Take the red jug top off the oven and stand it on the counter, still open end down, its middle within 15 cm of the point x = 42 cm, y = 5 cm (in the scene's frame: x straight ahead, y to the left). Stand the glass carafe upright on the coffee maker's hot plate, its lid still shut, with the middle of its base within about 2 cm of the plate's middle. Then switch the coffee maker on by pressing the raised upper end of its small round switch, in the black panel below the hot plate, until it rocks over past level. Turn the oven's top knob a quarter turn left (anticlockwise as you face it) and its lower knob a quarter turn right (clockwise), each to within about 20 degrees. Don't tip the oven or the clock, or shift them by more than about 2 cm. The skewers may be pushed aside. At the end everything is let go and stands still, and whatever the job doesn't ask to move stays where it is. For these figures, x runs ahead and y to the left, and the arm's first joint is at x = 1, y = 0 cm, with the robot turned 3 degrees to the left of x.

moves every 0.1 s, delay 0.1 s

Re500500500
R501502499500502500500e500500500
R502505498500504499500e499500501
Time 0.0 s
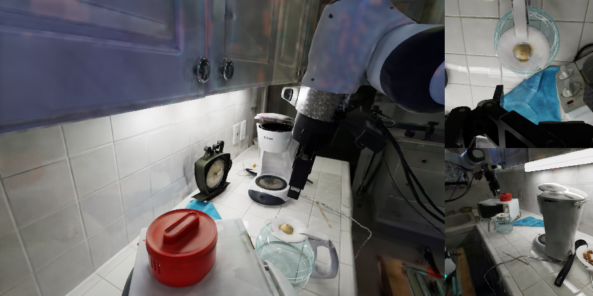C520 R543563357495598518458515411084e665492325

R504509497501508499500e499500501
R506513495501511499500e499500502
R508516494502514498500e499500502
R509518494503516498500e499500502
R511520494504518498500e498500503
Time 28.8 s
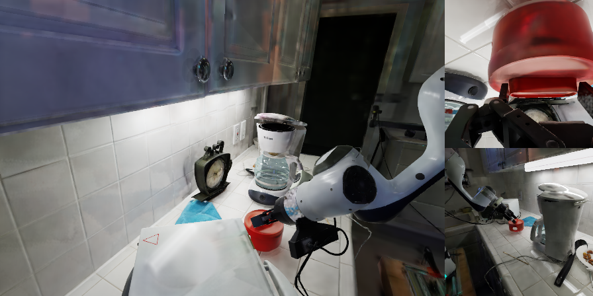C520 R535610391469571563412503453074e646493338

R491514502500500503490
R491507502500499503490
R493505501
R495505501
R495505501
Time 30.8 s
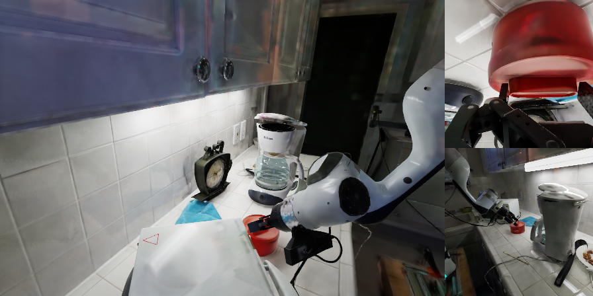C520 R533616392467570563412500453076e640494340

R502492498500500500506
R502474502500502500500
R504463505499505500500
R507457521497513500500
R511454536495520500500
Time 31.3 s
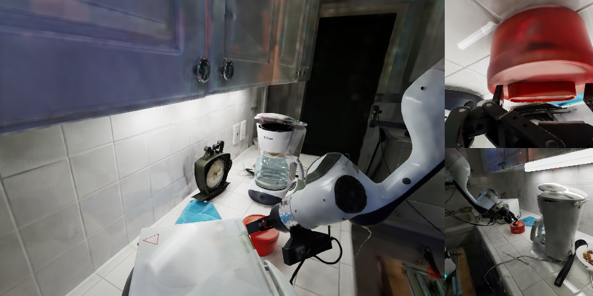C520 R533616392469573561410498457084e639494340

R517463558492531499500
R520474573489539499500
R520488581486544498500
R517501584484546498500
R512510579484544498460
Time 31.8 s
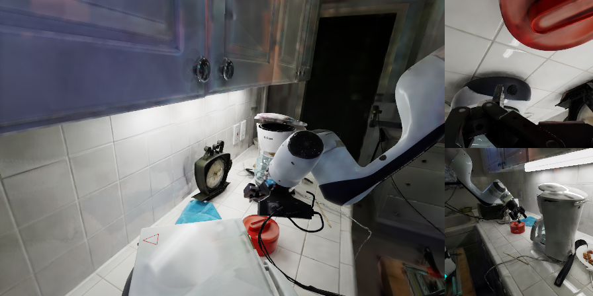C520 R539608414495581558400493502084e638495343

R508515574485541498460
R504512556488531497460
R501507540490523497460
R498499520493513497460
R497492506495506498460
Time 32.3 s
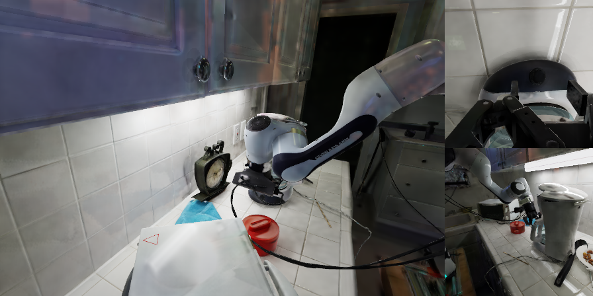C520 R543615439519589542412497547049e623503355

R498488498496502498460
R501485494497500498465
R503485493497500498474
R503485493497499498483
R503487493497499498493
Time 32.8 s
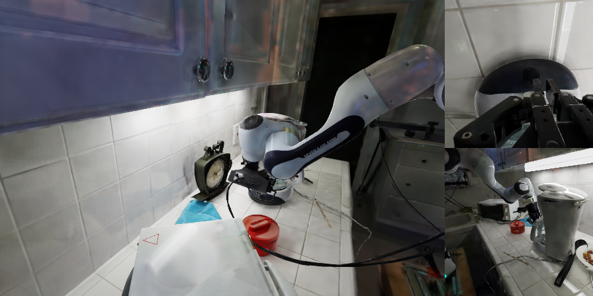C520 R542616441521589539414498551004e620506357

R503489493
R503492495
R503496497
R503499499
R503502500
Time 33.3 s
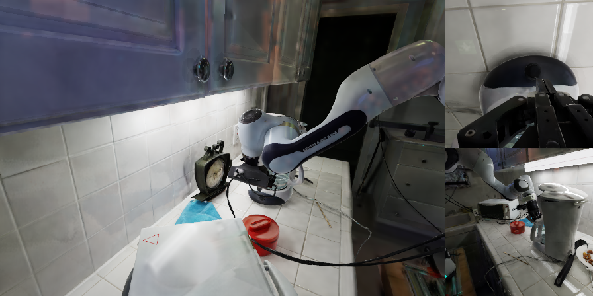C520 R542612439522590538413501550000e620505356

R503503500
R502503499
R500502499
hold
hold
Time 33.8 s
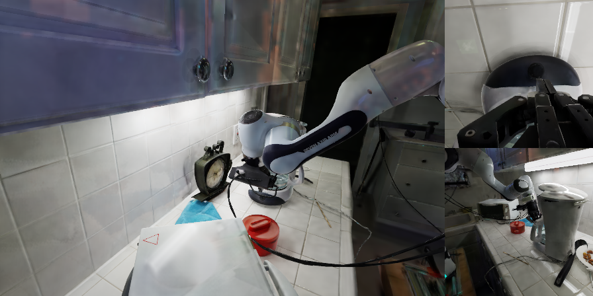C520 R543613439523590537413501550000e620505356

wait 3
R502505502
R504509503
R506516506
R507521508
R505521510
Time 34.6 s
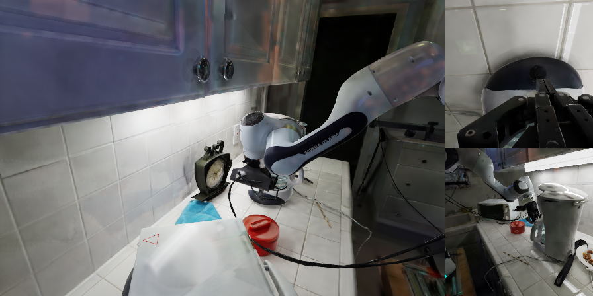C520 R544615440522590537413501550000e620505356

R503521511
R501518511
R500516510
R499512510
R499510509
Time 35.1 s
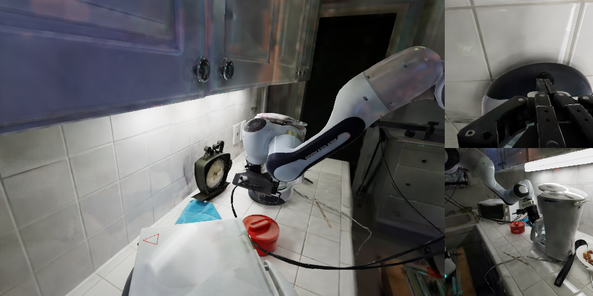C520 R546620441522590536413501550000e620506357

R498508509
R498508509
R498507508
R498507508
R498506508
R498506508
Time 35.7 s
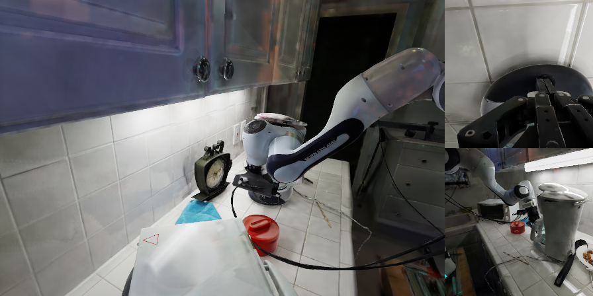C520 R546621441522591536413501550000e619506357

R498505508
R498504506
R497503505
R497502504
R497502503
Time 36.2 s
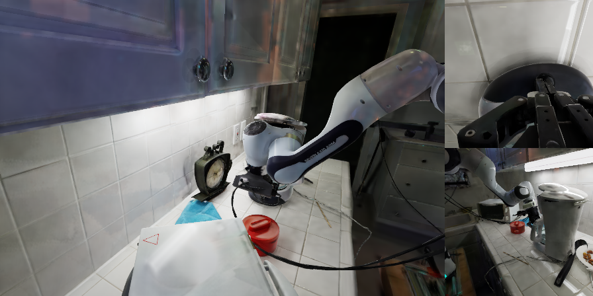C520 R546622442522590537413501550000e619507358

R498502502
R499502502
R500502501
R501502501
R501502501
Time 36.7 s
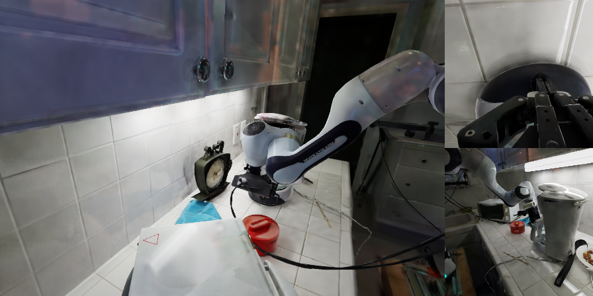C520 R545622443522590538413500550000e619507358

R501502501
R501502501
R502502501
R502502501
R502502500
R502502500
R501498499
R500494497
R497483492
R494472487
R492464475497502505514
R490459464493504509508
R493463448486508518516
R496468436480511525507
R500475426475512531520
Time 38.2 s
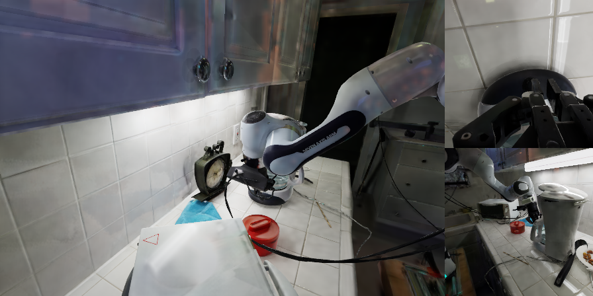C520 R539615436514594531417495555014e622504356

R502480423473513535511
R506483431477511531515
R508484440482509526506
R508485447485507523508
R506486450486507521500
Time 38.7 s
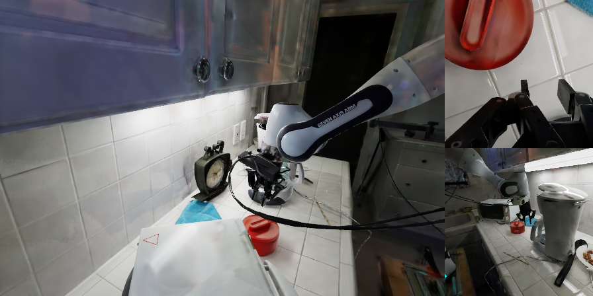C520 R536612415482598501431487571034e634497350

R505486453487507521500
R505485456488507521500
R505484456488507521500
R505483456488507521500
R504481455488507520500
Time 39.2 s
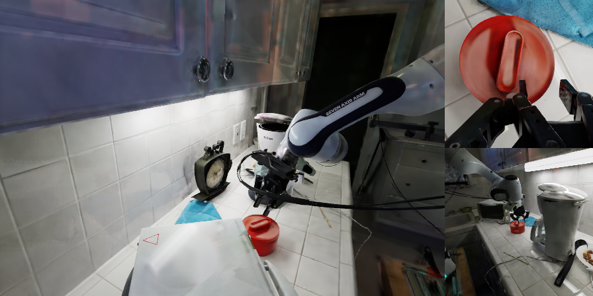C520 R535612402459590486443486581038e641495345

R503480455488507520500
R503480456489507521500
R503479457489507521500
R504479458488508521500
R505478459488508521500
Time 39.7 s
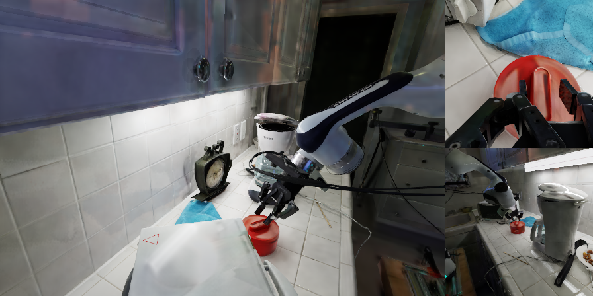C520 R534609389438575477455489589038e646493341

R504477458487507521500
R504476457487507522500
R503475457487507522500
R503475457487507522500
R504475458487508522500
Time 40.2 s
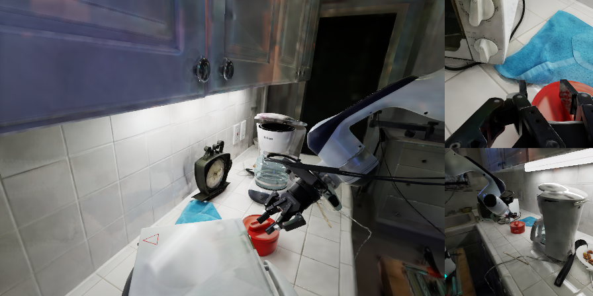C520 R532607376421556474466496594038e650492339

R504474459487508523500
R503473454484510526500
R503471449482512529500
R505474456485511525500
R507478465489509520500
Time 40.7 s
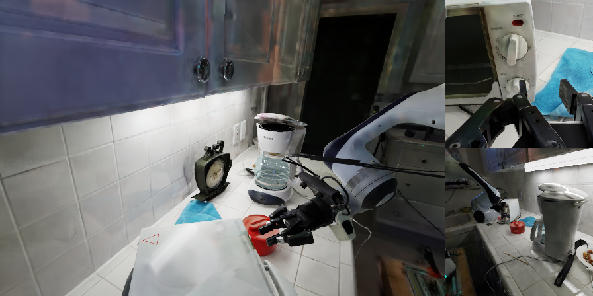C520 R530602363408530474476508597038e652492338

R508481480494506514500
R507483489497504509500
R506485495499503506500
R505486497500502505500
R505486497500502504500
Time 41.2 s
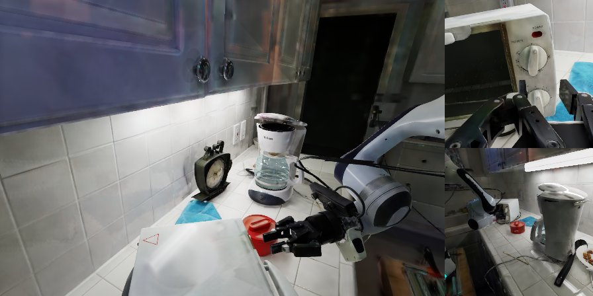C520 R531600355403514478480515597038e652492338

R505487497500502504500
R506489497500502503500
R506491496
R505493497
R502496499
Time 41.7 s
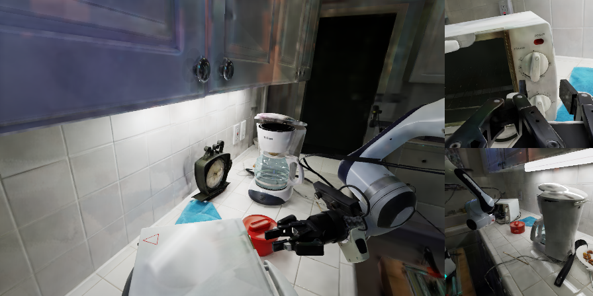C520 R532597354403511480481514597038e655492337

hold
R499501501
R498503501
R498503501
R498503501
R498503501
R498503501
R498503501
R498503501
R495503500
R491503500501500500500
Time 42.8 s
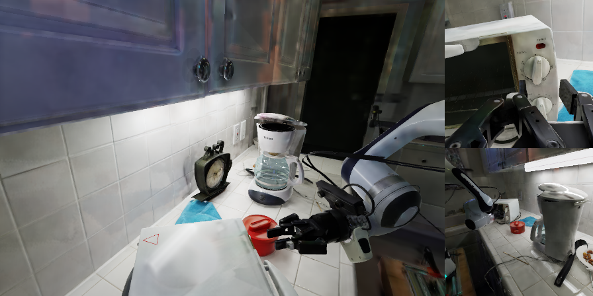C520 R533596354403510480481514597038e657492336

R482502498502500500492
R474501496502499500492
R470502495502499500492
R469503494
R473505496
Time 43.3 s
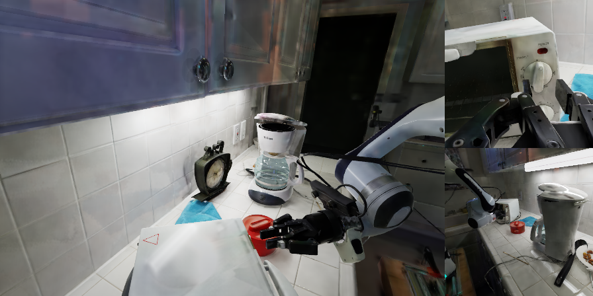C520 R527596353402509480481513597029e653492337

R477505496
R482505498
R487504499
R491503500502500499495
R494502500502500499495
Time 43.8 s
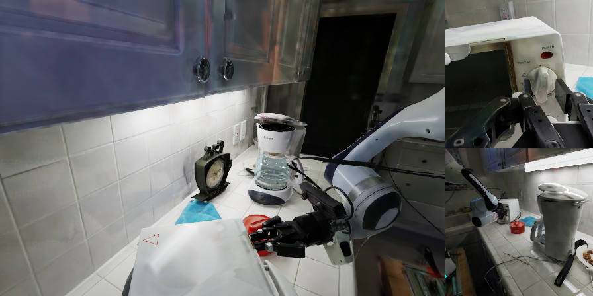C520 R521597352403510480481513597028e647493338

R496501499502500500491
R496501499
R497501499
R497501499
R498501500
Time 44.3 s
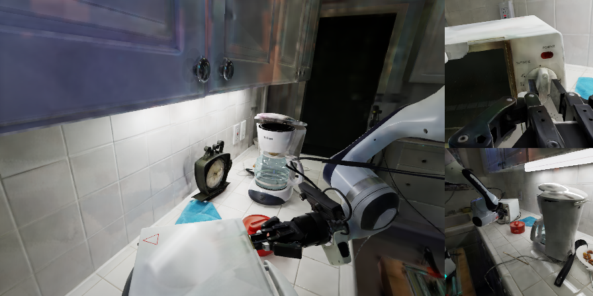C520 R520597352403510480481511598018e646493339

hold
hold
hold
hold
hold
R501499501500500500482
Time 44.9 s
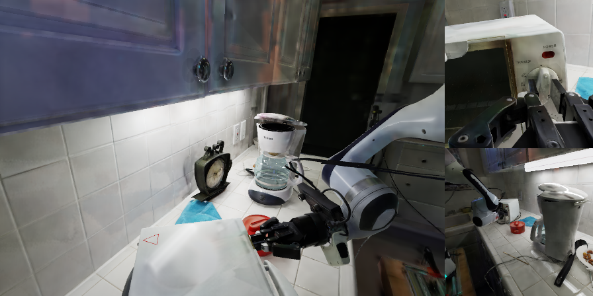C520 R519597351403510480481511598018e646493339

R501499501500500500482
R501499501505500501484
R501499501509499502488
R501499501522498504488
R501499501533497506488
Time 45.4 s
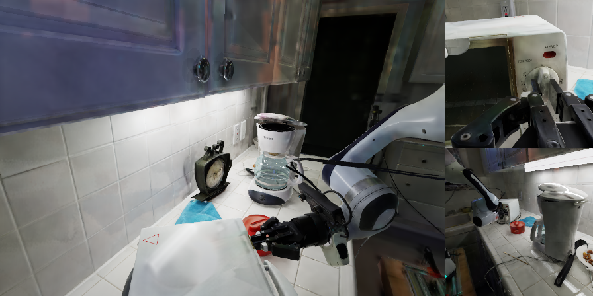C520 R519597351403510480480507598012e646493339

R501499501544495508490
R501499501550494510490
R501498501554494510490
R501498500556494511490
R501498500557494511490
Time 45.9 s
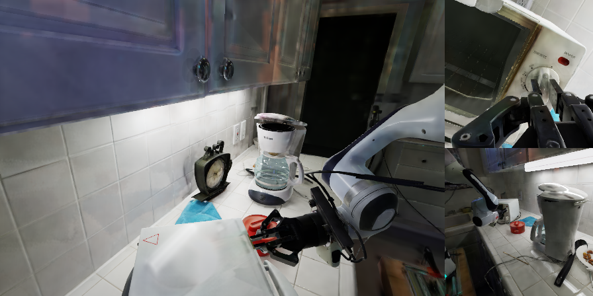C520 R519598352403511480477449583012e645493339

R501498500557493511490
R501498499553493510490
R501498499550494510490
R501498498540495508490
R501498498530496506490
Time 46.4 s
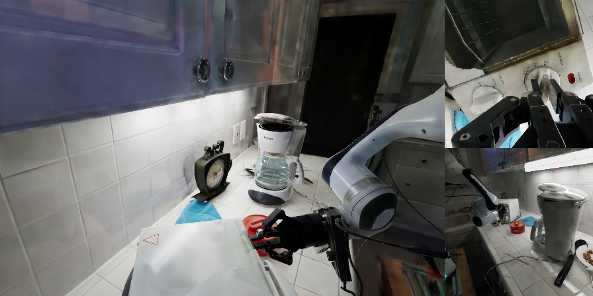C520 R519597352403511480483408535012e645493338

R501499498518497504490
R501499498510498502490
R501499498505499501490
R501499498
R501499498
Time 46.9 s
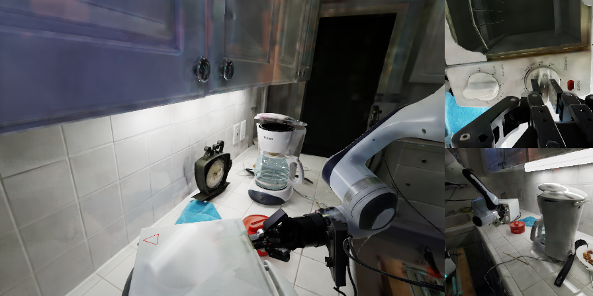C520 R519597352403511480487401510012e645493338

R501499498
R501499498
R501499498
R501499498
R501499498
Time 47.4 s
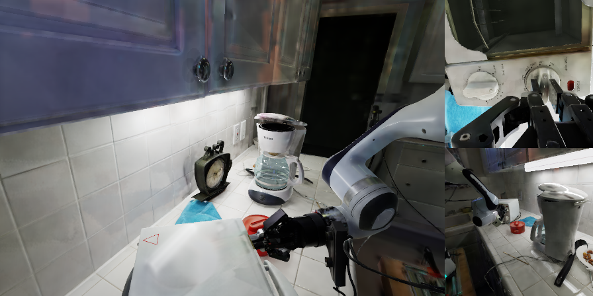C520 R519597352403511480487401509012e645493338

R501499498
R501499498
R501499498
R501499498500499500514
R501499498500499500514
R501499498500499500514
R501499500500500500507
R502499503
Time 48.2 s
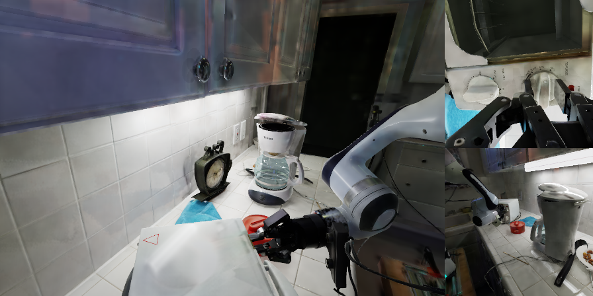C520 R519597351403511479487401509027e645493338

R502499504
R502499504
R502499503
R502500503
R501500501
hold
R505500500499499500507
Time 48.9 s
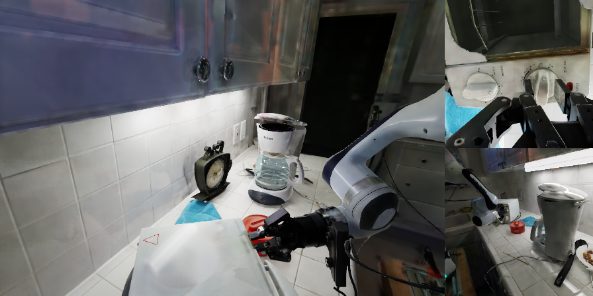C520 R519597352403511480487401509026e646493338

R509500501500499500507
R516501503494500499507
R521501504489502498500
R521502503474504495500
R519503501463505492500
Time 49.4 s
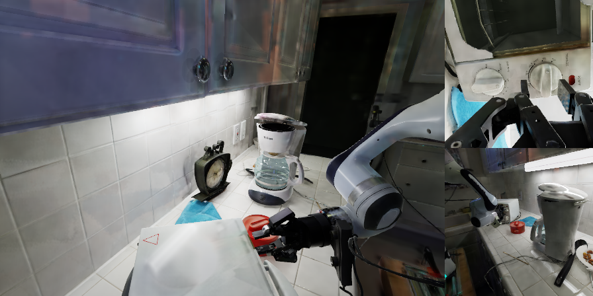C520 R523599353403512481485402514035e648493338

R514506500451507490500
R510509500444508487500
R508516500439509485500
R507522499437509485500
R507528498440509485500
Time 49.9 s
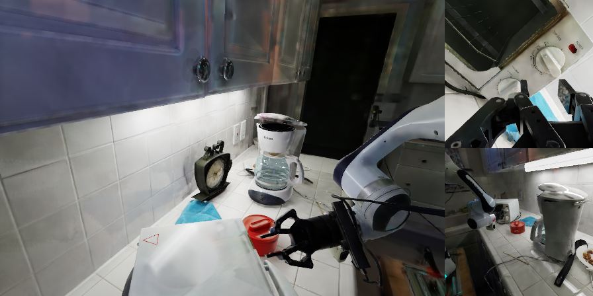C520 R529602354403516482476432570035e650492338

R507534498443508485500
R504532497455506488500
R501527497465504491500
R498518497478502496500
R496511496487501498500
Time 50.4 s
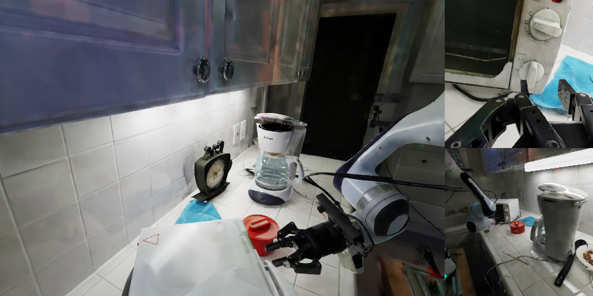C520 R533611355404522482478486597035e647493340

R494506497492500500500
R494503497495499500500
R493502497496499501500
R493502497496499501500
R494503497497499501500
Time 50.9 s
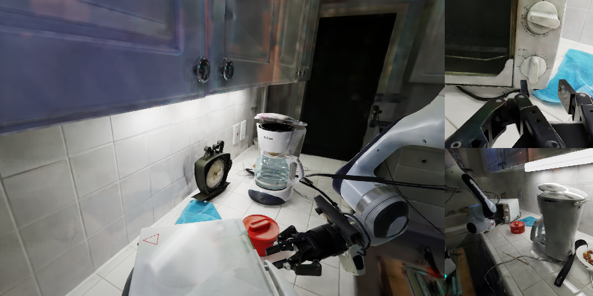C520 R533612355404522481479493598035e645493340

R495504498
R496503500
R497501501
hold
hold
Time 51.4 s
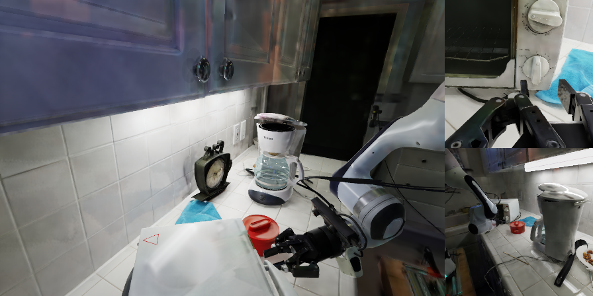C520 R532613354404521480479495598035e642494341

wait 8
R498500499
R494501498
R486503496502500500495
R477505495503500500495
R471508495503500500494
R468513496504501499500
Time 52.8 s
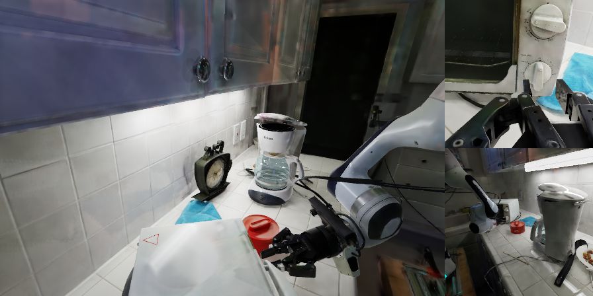C520 R530612353404520479477494597030e642494341

R471516497504501499500
R475517499503501498500
R481515500503502498500
R485513502503502498500
R489511502503502498495
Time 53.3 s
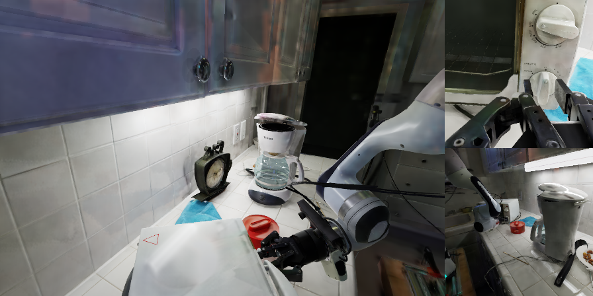C520 R522613351404519478476493597028e635496342

R492510502503502498495
R494509502502502498500
R495509502502502498500
R495509502502502499500
R495509502502502499500
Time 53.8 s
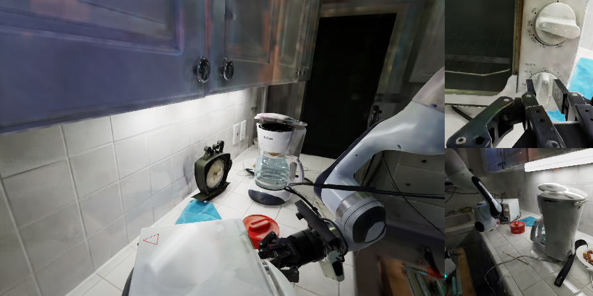C520 R520614351404519478476493597023e634496342

R496508501502502499500
R497507501
R498504501
hold
hold
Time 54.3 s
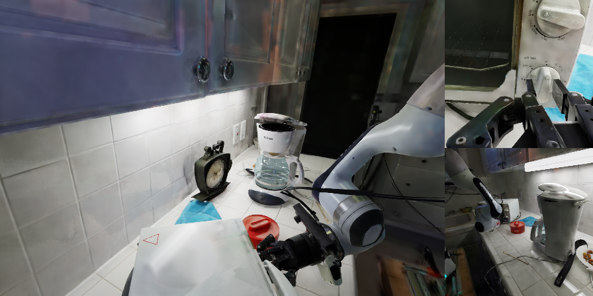C520 R519616351404521480478492597023e632497343

R501498501
R501498501
R501498501
R501498501
R501498501
R501498501
R501498501
R501498501
R501498500500500500477
R501498500500500500477
R501498500500500500479
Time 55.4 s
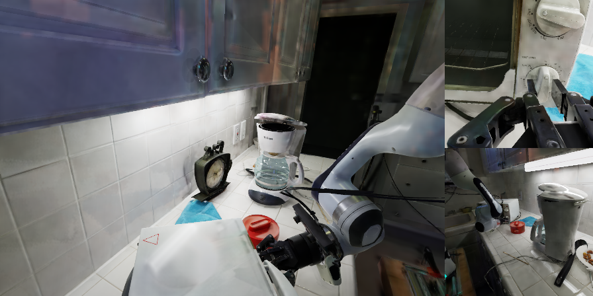C520 R519617351404521480478492597021e631497343

R501498501500500500488
R501498501500500500488
R501498501500500500488
R501498501
R501498501
R501498501
R501498501
R501498501495501499490
R501498501490502498490
R501498501476505496490
R501498501465508494490
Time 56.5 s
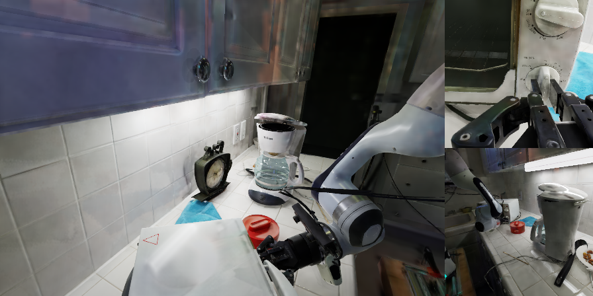C520 R519617351404521480478494597012e631497343

R501498501453510492490
R501498501446512490490
R501498501442513490490
R501499501440513489490
R500499502439513489490
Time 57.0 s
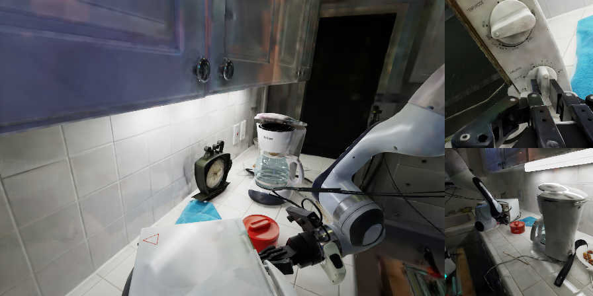C520 R519616351404522480495553585013e632497343

R500500502439513489490
R500500502443513490490
R499501502446512491490
R499501502457510493490
R499502502467507495490
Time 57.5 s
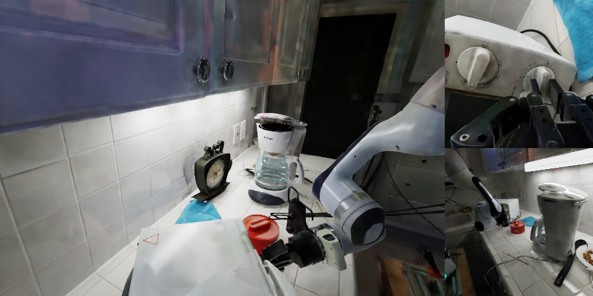C520 R519616351405522480514593535013e633496342

R499503502479505497490
R499503502488503499490
R499503502493502500490
R498503502495501500490
R498503502496501500490
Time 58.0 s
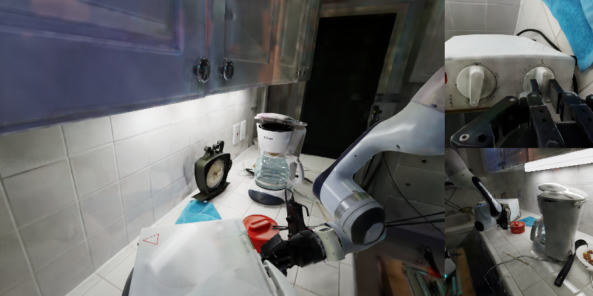C520 R520615351405522480520597509013e633496342

R498503502497501500490
R498503502
R498503502
R498503502
R498503502
